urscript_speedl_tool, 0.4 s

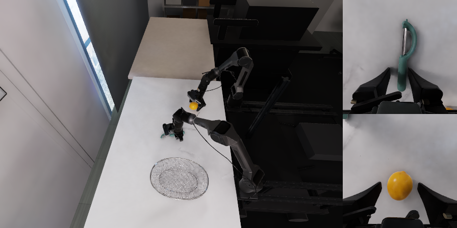R 172 969 850, -25 96 -14, -47 1 88, 92. L 37 985 610, -5 100 4, -28 -6 96, 45. Camera 1001, 0 78 62, 100 0 0

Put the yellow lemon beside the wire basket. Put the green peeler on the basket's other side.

speedl(in_tool([0.000, -0.001, 0.001, 0.00, 0.00, 0.00]), a=5) # right
rq_move(19) # right
speedl(in_tool([-0.001, 0.001, -0.001, 0.00, 0.00, 0.00]), a=5) # left
rq_move(138) # left
